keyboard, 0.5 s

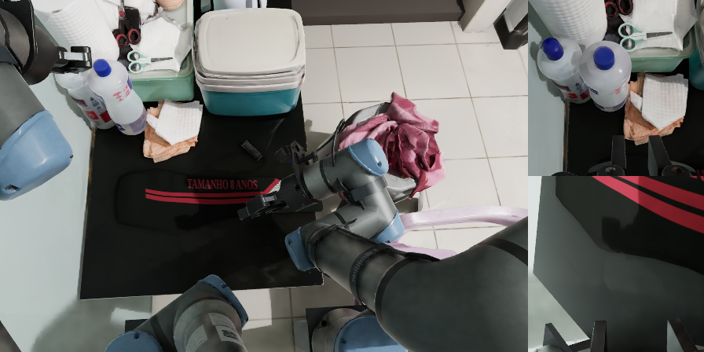R -15 872 223, -76 61 -20, 56 78 26, 37. L -284 509 354, -4 88 47, 100 2 5, 15. Camera 975, 2 94 34, 100 -2 0

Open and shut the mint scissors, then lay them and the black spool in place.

R> w1 L> a8 f24 w28 k5 e10 j7
